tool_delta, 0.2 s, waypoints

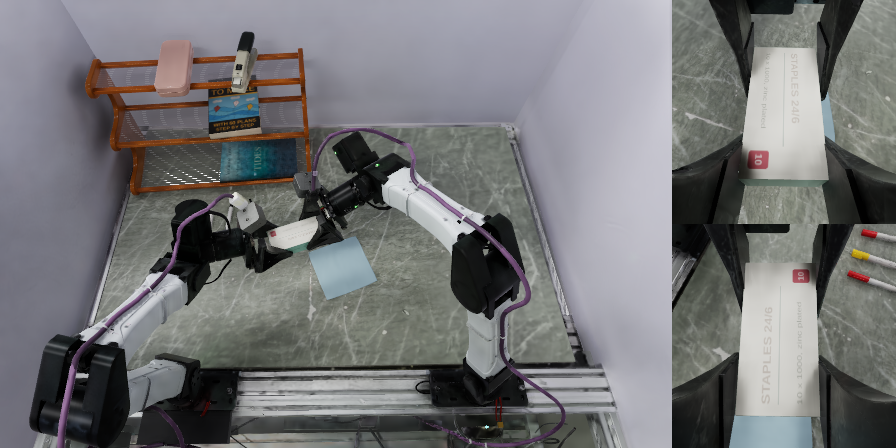R -58 765 425, -84 43 -33, -36 0 93, 54. L -106 772 407, 91 21 35, 36 -2 -93, 55. Camera 952, 1 86 50, 100 -1 0

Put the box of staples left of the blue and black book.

R501500500500500500459 L504499501500501502459
